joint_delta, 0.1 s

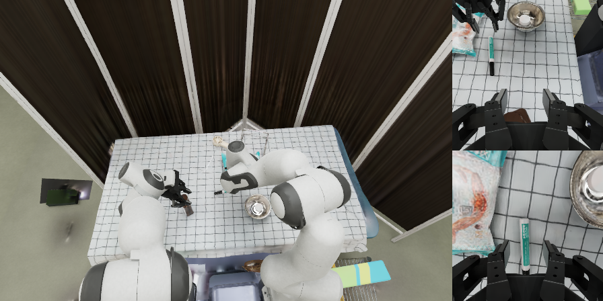R joints -16 17 36 -135 -18 147 69, 479 -68 86, 0 -1 -100, -99 -16 0, 43. L joints 35 -27 -32 -158 -57 115 83, 355 155 206, 3 -58 -81, -100 -6 1, 45. Camera -112 -28 1234, 57 0 -82, -2 -100 -2

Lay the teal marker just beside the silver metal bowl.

R523546473506455532521501 L500500500500500500500501
